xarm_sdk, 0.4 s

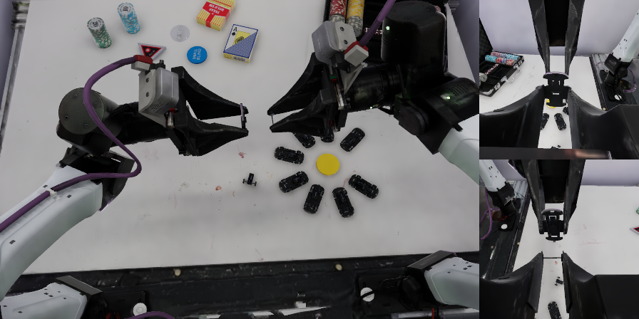R 245 -45 294, -5 99 -15, 100 4 -2, 27. L 244 13 294, 2 -99 14, -100 -2 0, 28. Camera -24 28 803, 37 -2 -93, -7 -100 0
right.set_servo_cartesian([244.9, -45.1, 294.3, -173.3, -81.4, 85.9])
right.set_gripper_position(284)
left.set_servo_cartesian([244.0, 13.2, 293.6, 0.4, -81.7, 90.7])
left.set_gripper_position(294)

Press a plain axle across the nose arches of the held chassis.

right.set_servo_cartesian([244.8, -23.9, 320.9, -177.5, -86.9, 88.5])
right.set_gripper_position(0)
left.set_servo_cartesian([243.8, 13.3, 293.5, 0.3, -81.7, 90.8])
left.set_gripper_position(0)
